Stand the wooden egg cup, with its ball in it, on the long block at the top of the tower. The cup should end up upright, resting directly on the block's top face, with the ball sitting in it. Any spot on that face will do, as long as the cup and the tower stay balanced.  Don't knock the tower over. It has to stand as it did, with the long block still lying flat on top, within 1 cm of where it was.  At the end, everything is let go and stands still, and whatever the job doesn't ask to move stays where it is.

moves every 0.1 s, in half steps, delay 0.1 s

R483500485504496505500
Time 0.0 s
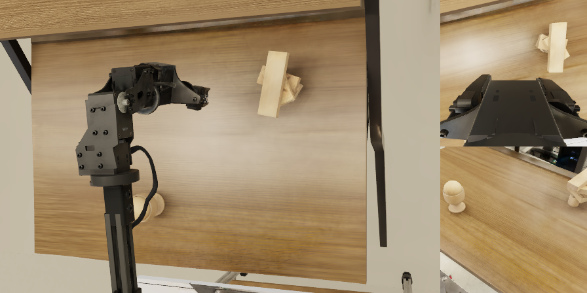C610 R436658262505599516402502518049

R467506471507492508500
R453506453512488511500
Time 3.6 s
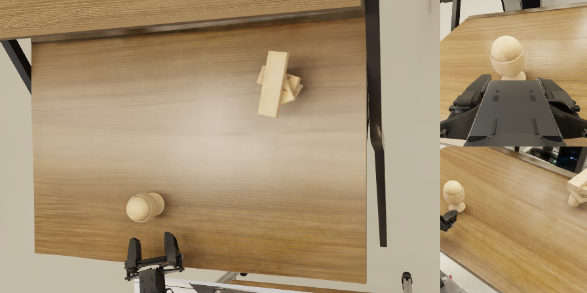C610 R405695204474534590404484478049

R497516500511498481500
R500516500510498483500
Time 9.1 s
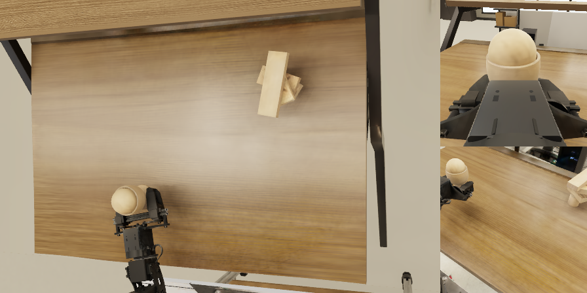C610 R402688225478516596403501478043

R543450566504518508500
R540466557503514502500
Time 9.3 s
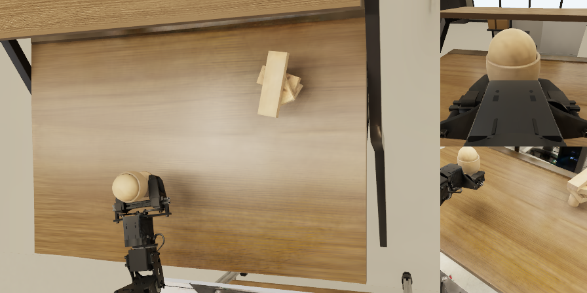C610 R405683231483515597401500483043

R543472556503514502500
R549476558502514501500
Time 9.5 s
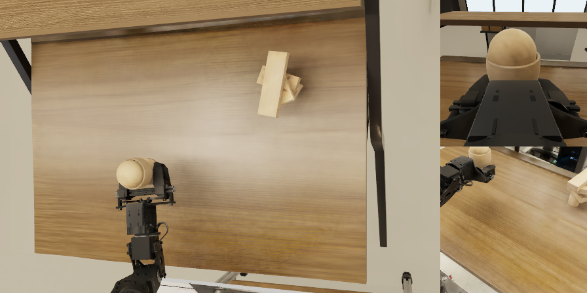C610 R409681237487515598401499487043

R547478554503514502500
R552480551503514502500
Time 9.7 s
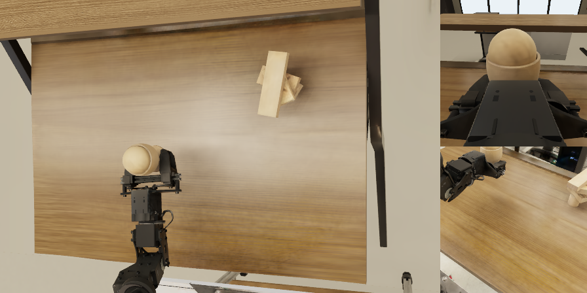C610 R413679242491514599400499491043

R554484552502512501500
R555486547502514501500
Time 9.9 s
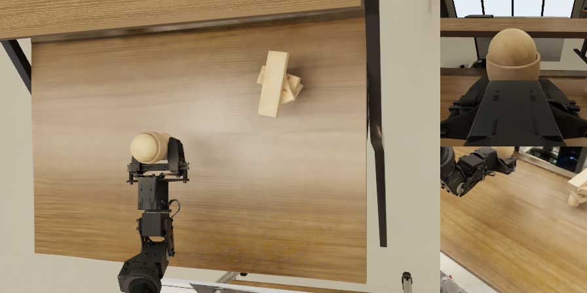C610 R418677247494514599400500494043

R559492545500514500500
R561494545499512502500
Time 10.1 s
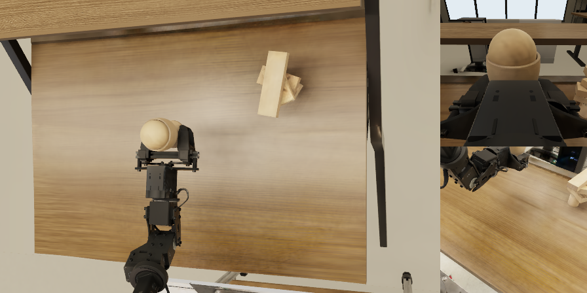C610 R423675252498512599400500498043

R559494541500512503500
R563498539499514502500
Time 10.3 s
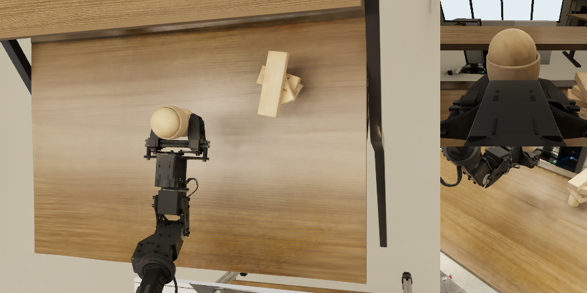C610 R428673256501512599400500501043

R566500538499512502500
R562500533499510502500
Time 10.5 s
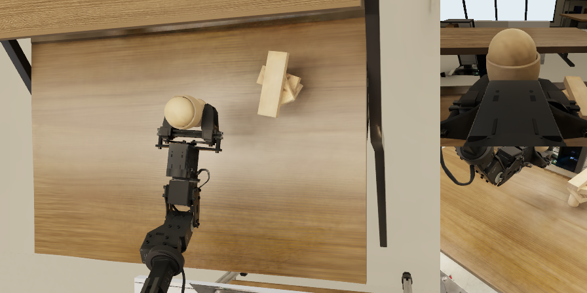C610 R434673260505512599400500505043

R568504532499512502500
R571504532499512502500
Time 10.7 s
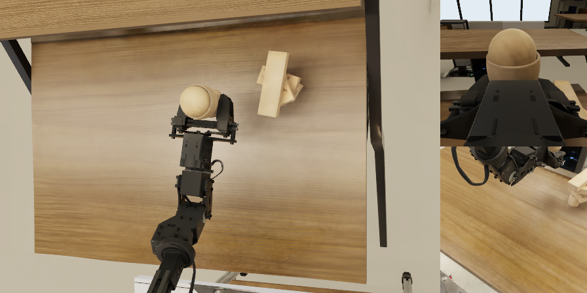C610 R440673263508512599400500508043

R564504527499512502500
R541504515499508502500
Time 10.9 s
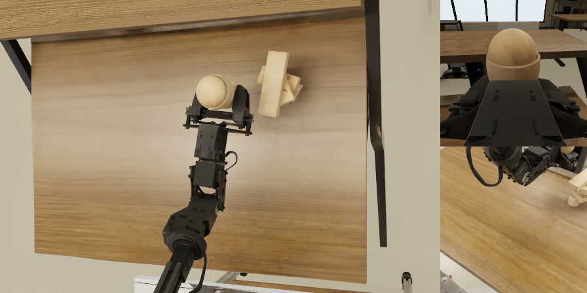C610 R446673266511512599401500511043

R532506511499506502500
R531506512
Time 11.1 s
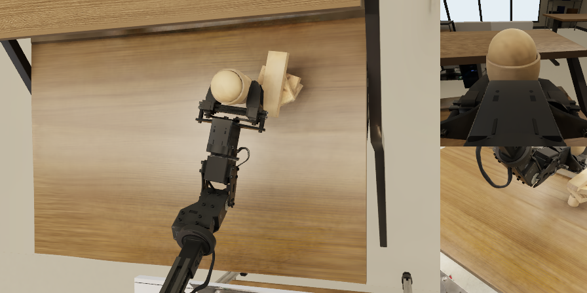C610 R450673268514512598401500514043

R536506512500506503500
R533508509500506503500
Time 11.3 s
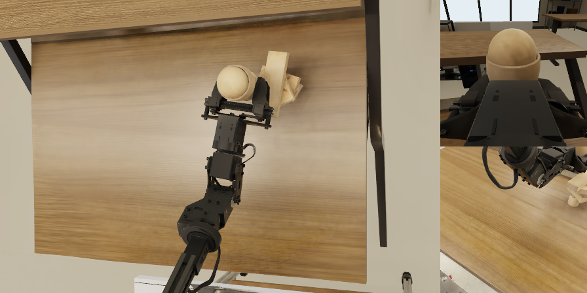C610 R453673269515512598401500515043

R523506509
R514502505
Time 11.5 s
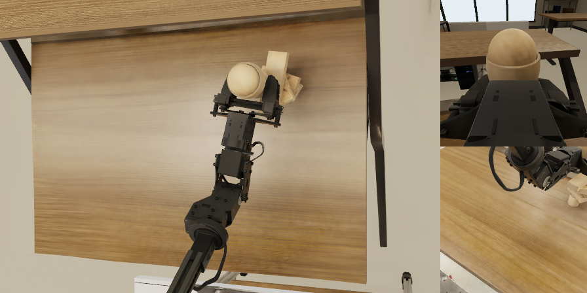C610 R456674270516512598401500516043

R509504504500502500500
R509508504
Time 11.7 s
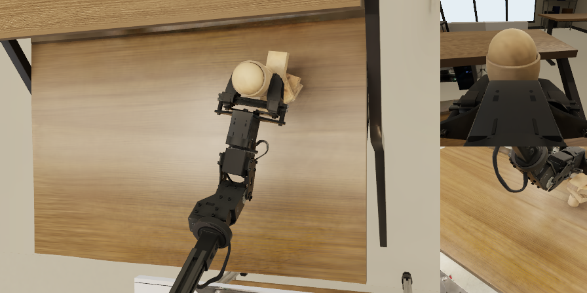C610 R457674270517512598401500517043

R511510505499502502500
R514510505
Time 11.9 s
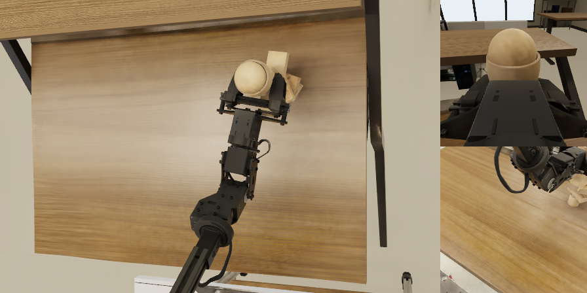C610 R458675270517512598401500517043

R512508504502502501500
R508504503
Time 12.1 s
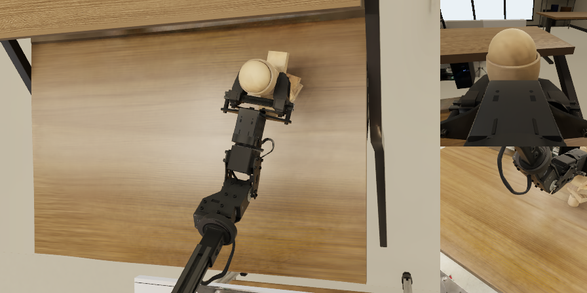C610 R459676270518513598402501518043

R502504504
hold
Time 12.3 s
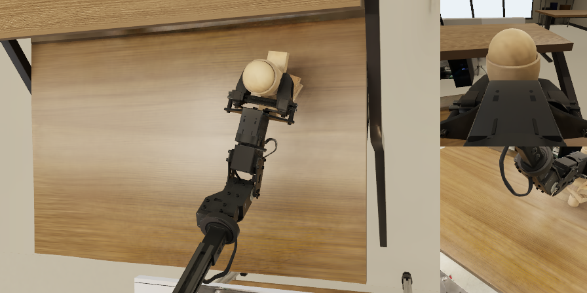C610 R460677270518514597402501518043

hold
hold
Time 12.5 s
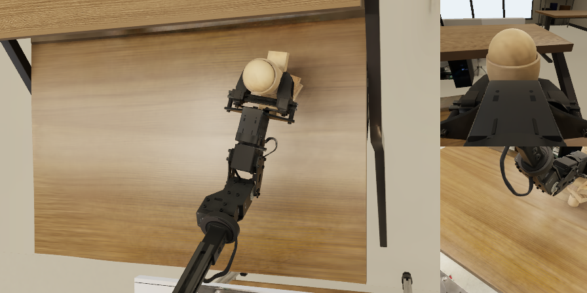C610 R460676271518513597402501518043

hold
R497504500
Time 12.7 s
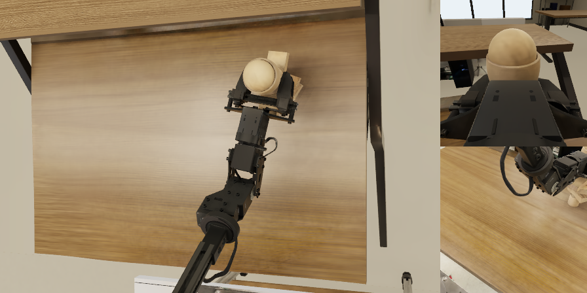C610 R460677271518513597402500518043

R497508500500500500500
R497512500
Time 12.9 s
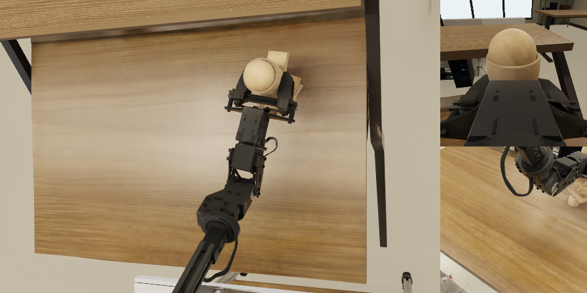C610 R460677271518514597402500518043

R497512500
R498510499
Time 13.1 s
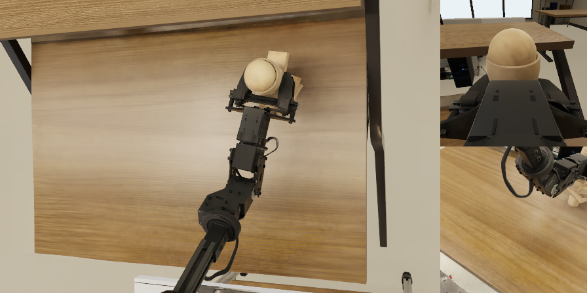C610 R460678271518514597402500518043

R497508500
R497504500
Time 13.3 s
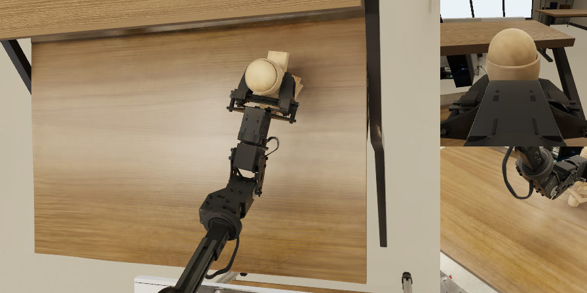C610 R460679271518514597402500518043

hold
hold
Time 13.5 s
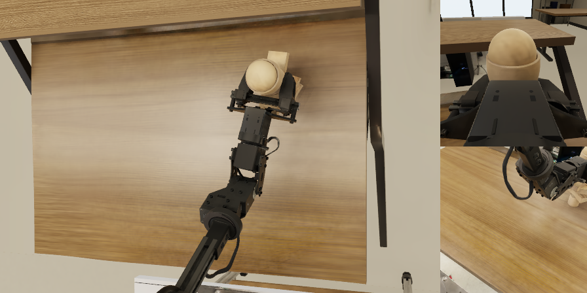C610 R460679271518514597402500518043

hold
hold
hold
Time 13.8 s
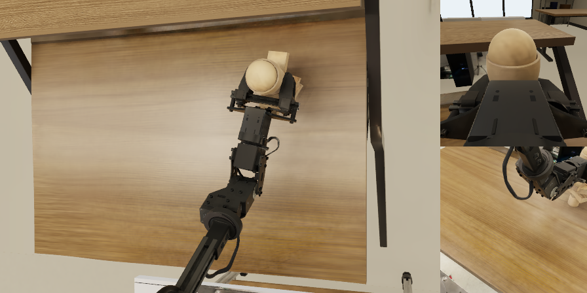C610 R460679271518514597402500518043

hold
R501500498500500500514
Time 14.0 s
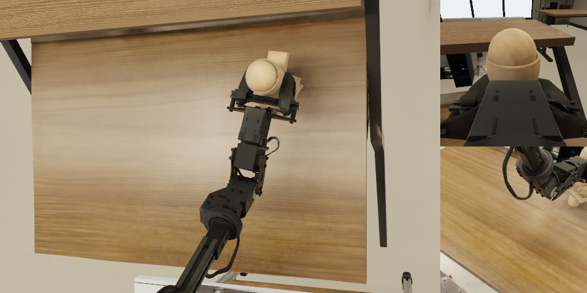C610 R460679271518514597402500518043

R500500500501500498507
R498500499500500500505
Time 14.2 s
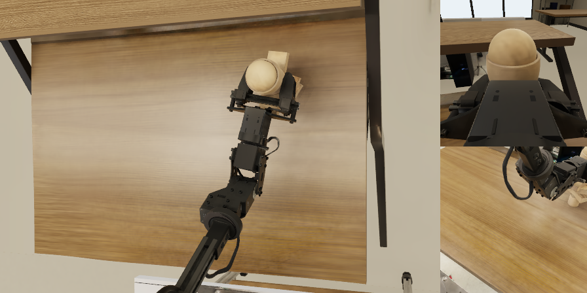C610 R460679271518513597402500518046

hold
hold
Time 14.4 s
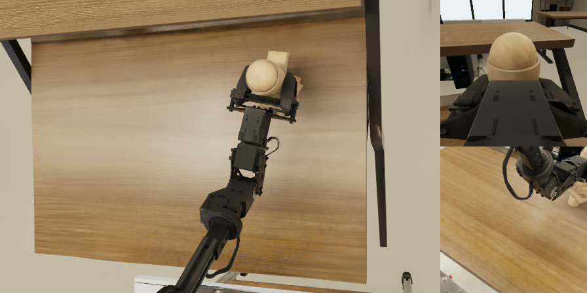C610 R460679271518512598402500518048

hold
R501496496
R499492494
R495490479
R493486465503500500500
R491482459
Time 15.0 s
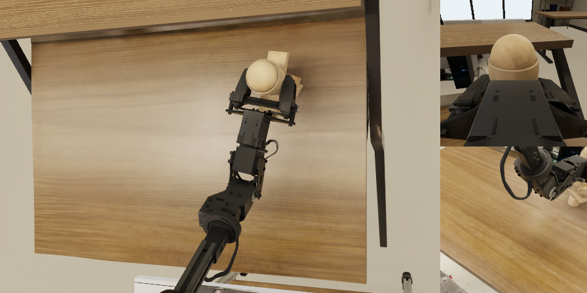C610 R460678269518513597402500518048

R493480462
R494478468500500500500
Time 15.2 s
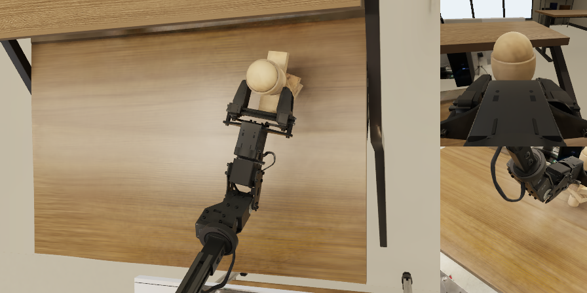C610 R459677265518513597402500518048

R496484475
R497480470499500502500
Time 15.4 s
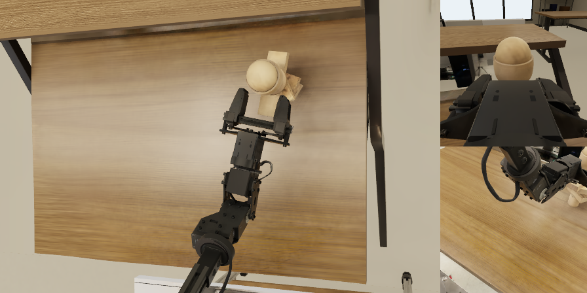C610 R458675262518512598402500518048

R496476462
R496482475
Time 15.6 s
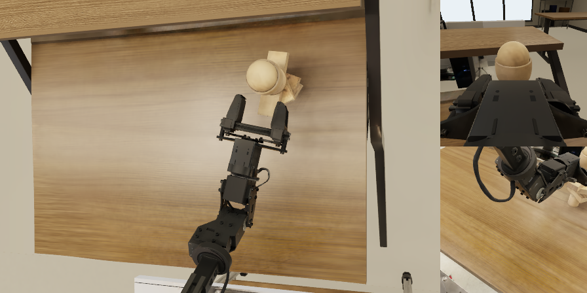C610 R458673260518512598402500518048

R497490490
R498502496
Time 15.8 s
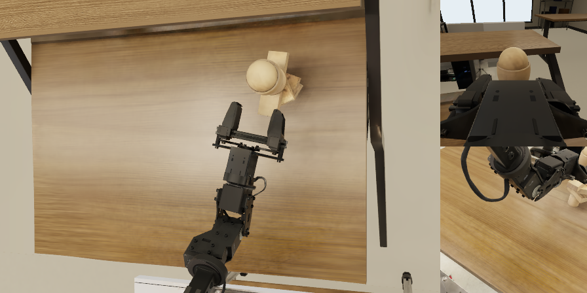C610 R457671258518511598402500518048

R498502496
R500502497
R500504497
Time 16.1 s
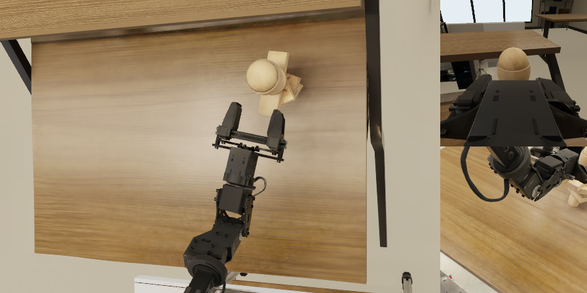C610 R457671258518511598402500518048

R500504497
hold
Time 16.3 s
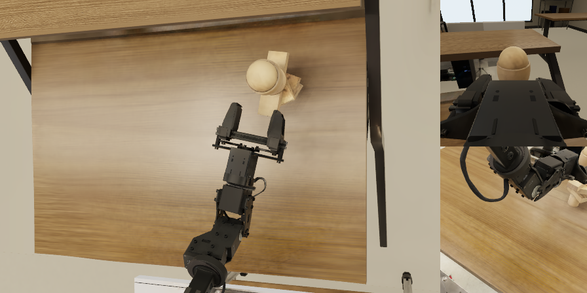C610 R457671257518512598402500518048

hold
hold
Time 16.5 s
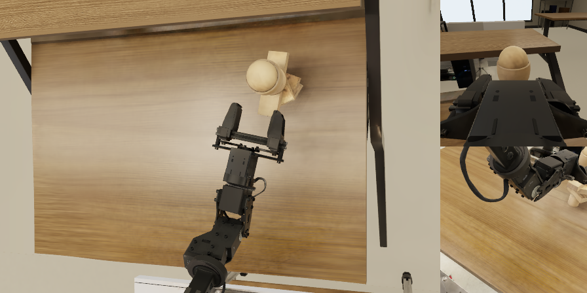C610 R457671257518512598402500518048

hold
hold
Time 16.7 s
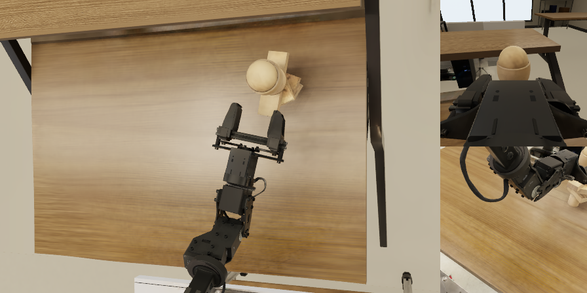C610 R457671257518512598402500518048

hold
hold
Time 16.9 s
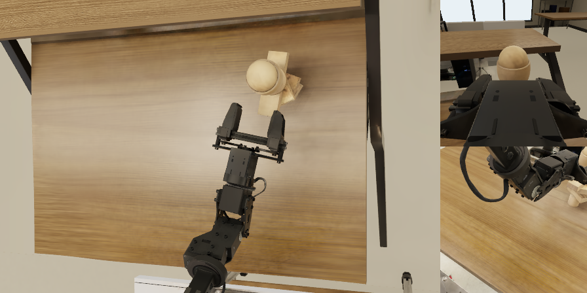C610 R457671257518512598402500518048

hold
hold
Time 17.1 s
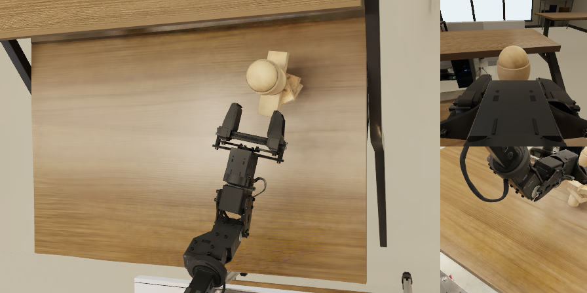C610 R457671257518512598402500518048

hold
hold
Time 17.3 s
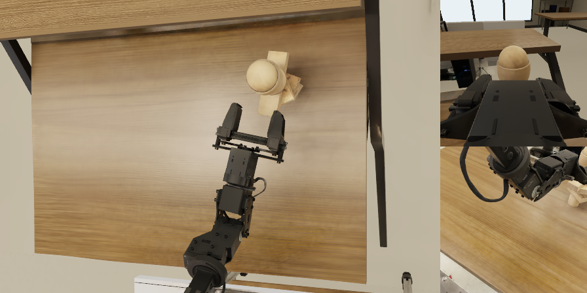C610 R457671257518512598402500518048

hold
hold
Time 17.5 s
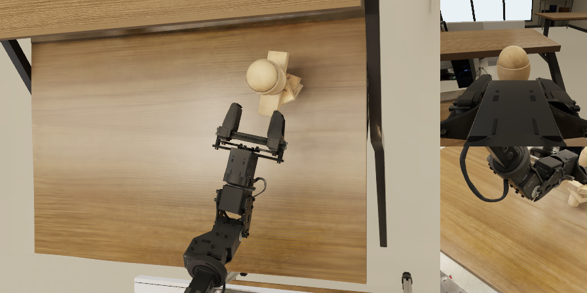C610 R457671257518512598402500518048

done
